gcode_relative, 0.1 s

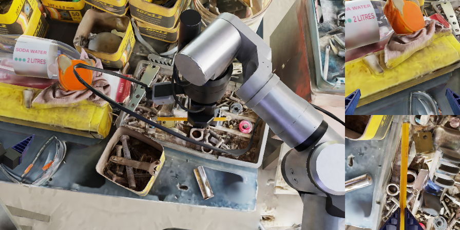R 422 -12 153, -10 9 -99, 99 8 -9, 7. L 344 406 174, 75 -33 -58, -41 -91 -1, 103. Camera 130 13 949, 34 4 -94, 12 -99 0

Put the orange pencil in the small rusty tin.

T1 G91 G1 X-7.0 Y8.4 Z1.0 A-1.3 B-0.2 C2.2 S0.0
